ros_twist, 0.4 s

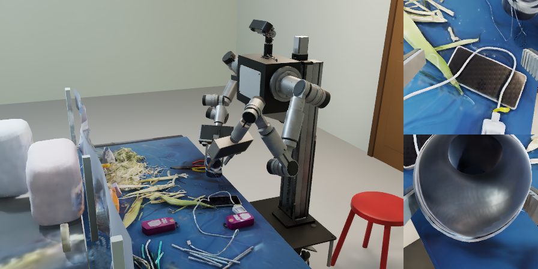R 336 166 113, 34 54 -77, 84 -54 -1, 68. L 391 339 187, 15 -57 -81, -97 -25 0, 76. Camera 945 1678 845, -32 -88 -34, -94 34 0

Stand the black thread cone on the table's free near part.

right_twist: {linear: {x: -0.012, y: 0.040, z: -0.120}, angular: {x: 0.01, y: -0.01, z: 0.01}}
right_gripper: {position: 0.027}
left_twist: {linear: {x: 0.000, y: 0.000, z: 0.000}, angular: {x: 0.00, y: 0.00, z: 0.00}}
left_gripper: {position: 0.076}
